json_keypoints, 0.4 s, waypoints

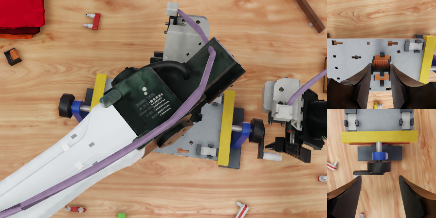R 267 -187 143, 10 70 -70, 99 -14 1, 63. L 315 -20 162, 52 -8 -85, -13 -99 1, 29. Camera 148 -1 755, 24 0 -97, 0 -100 0
{"right": {"points": [254.0, -271.8, 226.9, 225.5, -181.8, 142.1, 307.5, -193.1, 142.9]}, "left": {"points": [253.2, -10.6, 264.5, 311.9, -44.8, 162.5, 318.5, 4.2, 161.8]}}

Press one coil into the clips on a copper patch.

{"right": {"points": [255.4, -256.6, 212.8, 226.6, -166.8, 127.6, 309.5, -178.2, 128.7]}, "left": {"points": [251.4, -13.3, 260.7, 311.9, -33.4, 158.5, 314.7, -13.6, 158.2]}}
